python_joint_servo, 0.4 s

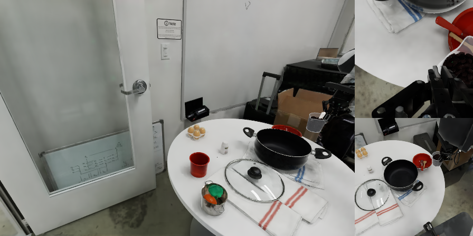R joints -41 51 -1 -88 25 126 42, 528 -384 187, 9 36 -93, 98 -22 1, 4. Camera 328 713 595, 72 -51 -46, -57 -82 2
arm.servo_j([-0.712, 0.888, -0.019, -1.532, 0.444, 2.199, 0.737])
arm.gripper.move(0.004)

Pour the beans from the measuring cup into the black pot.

arm.servo_j([-0.397, 0.598, -0.182, -1.941, 0.214, 2.525, 1.004])
arm.gripper.move(0.000)
